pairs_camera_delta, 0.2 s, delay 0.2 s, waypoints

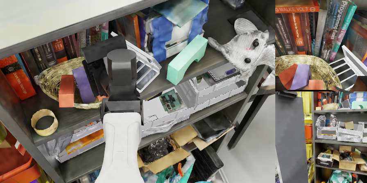R -88 -41 782, -39 -49 78, 90 -37 22, 48. Camera 1134, 0 -53 -85

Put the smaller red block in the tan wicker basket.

position x=-3 y=+23 z=+24 rotation rx=-3.8 ry=+0.3 rz=-0.2 grip=-1
